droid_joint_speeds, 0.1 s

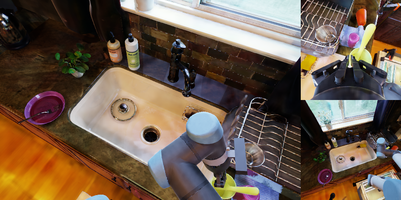R joints -209 -101 134 -137 -111 41, -152 -374 145, -42 -3 -91, -28 96 10, 7. Camera -18 -148 805, 27 -47 -84, -88 -48 -1

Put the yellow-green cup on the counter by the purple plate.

[0.00, -0.01, 0.00, 0.01, 0.00, 0.00, 1.00]
